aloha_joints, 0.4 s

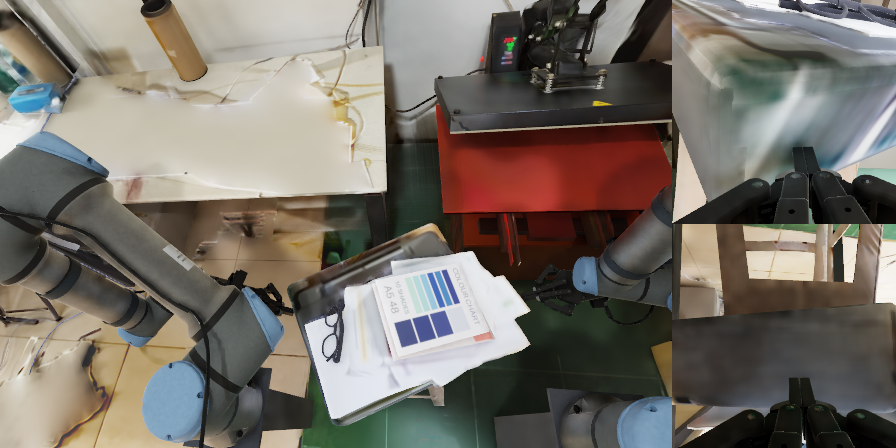R joints -99 -141 -134 -37 152 44, 299 -308 -4, -17 92 -35, -98 -18 1, 2. L joints -33 -145 -133 -65 67 162, 244 300 -34, -16 -95 -26, -98 11 18, 1. Camera -4 3 936, 47 17 -87, 8 -99 -15
[-0.582, -2.538, -2.328, -1.129, 1.166, 2.820, 0.02, -1.736, -2.464, -2.336, -0.643, 2.647, 0.763, 0.02]

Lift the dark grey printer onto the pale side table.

[-0.582, -2.538, -2.328, -1.129, 1.166, 2.820, 0.02, -1.740, -2.404, -2.304, -0.755, 2.650, 0.744, 0.02]
